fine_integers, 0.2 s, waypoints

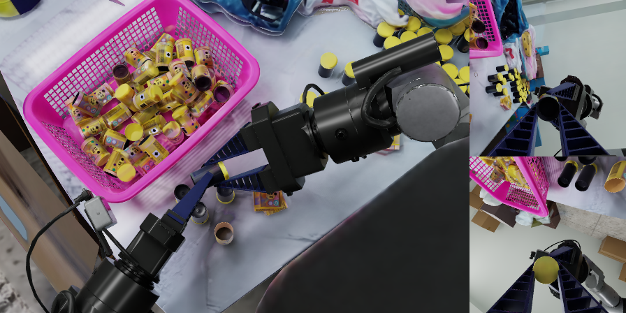R 330 -69 216, 42 75 -51, -87 16 -47, 30. L 331 -50 216, 33 -94 9, -17 3 99, 28. Camera 143 43 899, 26 -20 -94, -61 -79 0
32997,-6887,21552,-15502,14406,2874,3045,33069,-5024,21581,14875,1449,3930,2796

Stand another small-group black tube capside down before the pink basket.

32925,-6863,21557,-15502,14379,2873,4370,33069,-5027,21574,14880,1444,3928,1850
